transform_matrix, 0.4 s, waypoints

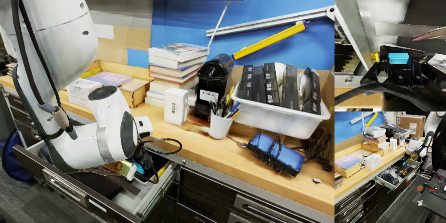R 567 -39 233, 33 1 -94, -5 100 -1, 64. Camera 175 -380 730, 76 45 -47, 52 -85 4
matrix: -0.941 -0.050 0.334 0.567 -0.051 0.999 0.005 -0.039 -0.334 -0.012 -0.943 0.233; gripper: 0.064

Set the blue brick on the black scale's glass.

matrix: -0.940 -0.043 0.338 0.568 -0.040 0.999 0.017 -0.037 -0.338 0.003 -0.941 0.232; gripper: 0.079
